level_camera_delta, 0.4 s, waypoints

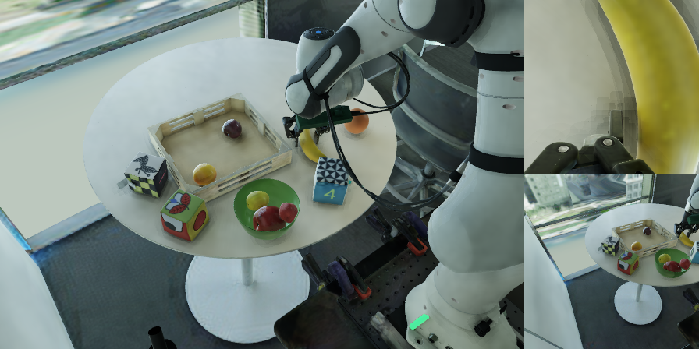R 124 861 849, 0 100 0, -98 0 -20, 56. Camera 879, 0 76 64, 100 0 0

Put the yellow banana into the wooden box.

R501498499500501500444
